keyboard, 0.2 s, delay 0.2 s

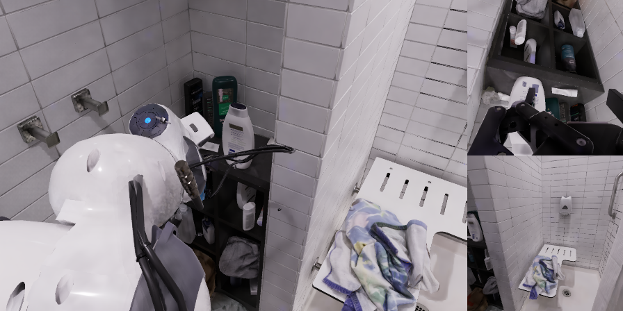R -107 620 716, 10 81 58, -98 -1 19, 89. Camera 915, 0 63 78, 100 0 0

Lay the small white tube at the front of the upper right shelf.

> r1 w1
